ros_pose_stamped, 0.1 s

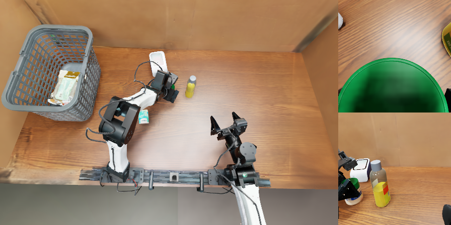R 241 -196 198, 97 26 -4, 25 -96 -12, 98. L 442 40 58, 52 -32 -80, -53 -85 -1, 88. Camera -41 38 943, 37 0 -93, 2 -100 1
right_pose: {position: {x: 0.2409, y: -0.1957, z: 0.1984}, orientation: {x: -0.719, y: -0.052, z: -0.681, w: 0.129}}
right_gripper: {position: 0.0982}
left_pose: {position: {x: 0.4417, y: 0.0403, z: 0.0579}, orientation: {x: 0.911, y: -0.262, z: 0.308, w: 0.085}}
left_gripper: {position: 0.0881}

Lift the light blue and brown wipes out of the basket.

right_pose: {position: {x: 0.2409, y: -0.1957, z: 0.1985}, orientation: {x: -0.719, y: -0.052, z: -0.681, w: 0.129}}
left_pose: {position: {x: 0.4444, y: 0.0387, z: 0.0649}, orientation: {x: 0.908, y: -0.261, z: 0.317, w: 0.087}}
left_gripper: {position: 0.0882}
